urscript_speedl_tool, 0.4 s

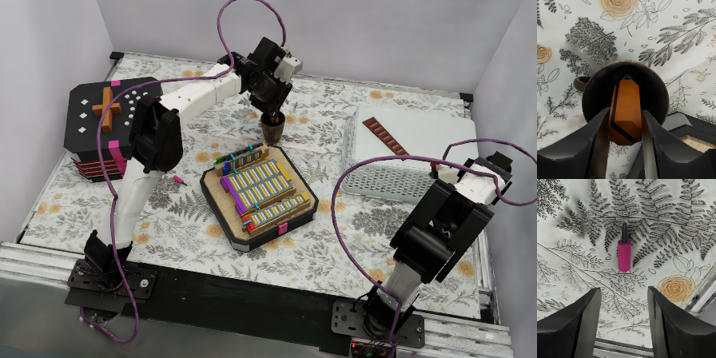R 419 918 479, -3 98 21, 99 0 15, 33. L 19 874 830, 38 82 44, 76 -1 -65, 20. Camera 988, 1 82 57, 100 -1 0

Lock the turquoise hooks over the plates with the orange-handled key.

speedl(in_tool([0.000, 0.000, 0.000, 0.00, 0.00, 0.00]), a=5) # right
rq_move(160) # right
speedl(in_tool([-0.003, -0.002, 0.016, 0.01, -0.06, -0.01]), a=5) # left
rq_move(255) # left
